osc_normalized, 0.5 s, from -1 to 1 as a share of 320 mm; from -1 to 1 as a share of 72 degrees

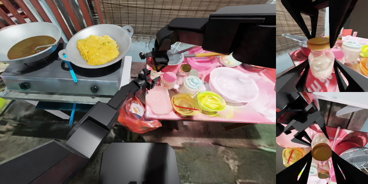R 646 -89 51, 0 -1 -100, 99 12 0, 50. L 636 -82 -6, 65 -76 -1, -76 -65 0, 61. Base. Camera 218 27 491, 51 -1 -86, 0 -100 1

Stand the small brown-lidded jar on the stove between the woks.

[0.010, 0.018, 0.064, 0.002, -0.008, 0.003, 0.42, 0.007, 0.003, 0.009, -0.008, 0.001, 0.001, 0.17, 0.000, 0.000, 0.000]
